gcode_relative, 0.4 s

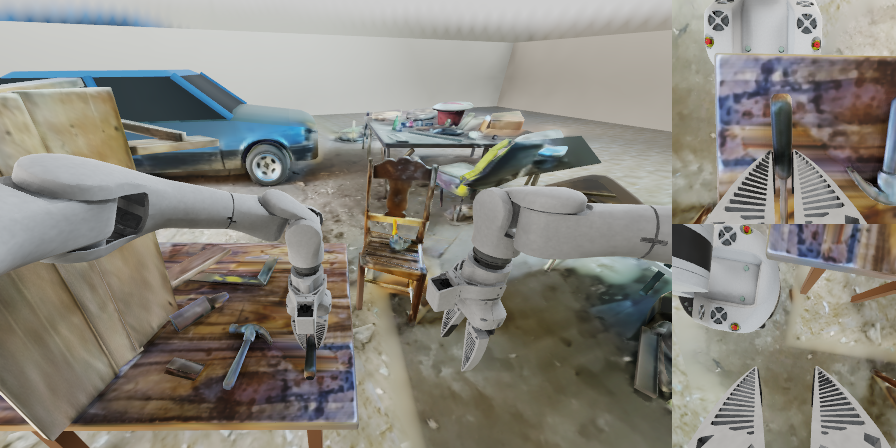R 420 -236 146, 1 0 -100, 98 18 1, 71. L 493 86 60, -1 0 -100, -3 100 0, 23. Base. Camera 48 25 667, 87 0 -50, 0 -100 0

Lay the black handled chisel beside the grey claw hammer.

T2 G91 G1 X-30.4 Y47.1 Z4.5 A-0.4 B-0.1 C-0.9 S17.3
